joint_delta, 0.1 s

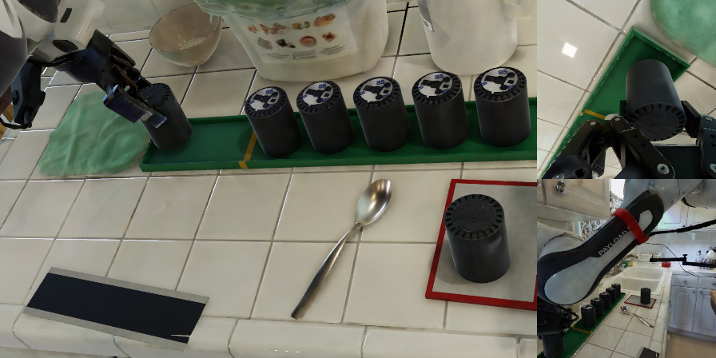R joints 43 61 -14 -65 -8 126 100, 673 363 86, 19 -28 -94, 85 52 2, 61. Camera 0 -202 708, 60 39 -70, 24 -92 -31

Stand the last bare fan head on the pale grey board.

R518377489322478551490459
